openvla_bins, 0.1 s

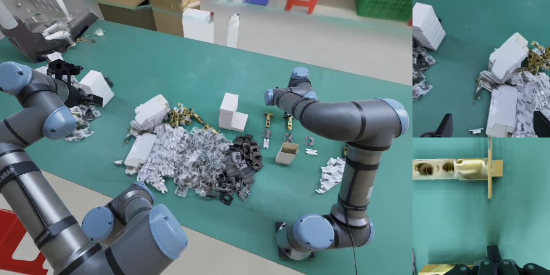R 460 -120 1285, 8 58 81, 22 -81 55, 3. L -426 -123 813, 5 4 100, 100 4 -5, 88. Camera 1057, -2 -53 -85

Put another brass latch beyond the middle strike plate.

128 128 128 128 128 128 58 128 128 128 128 128 128 255
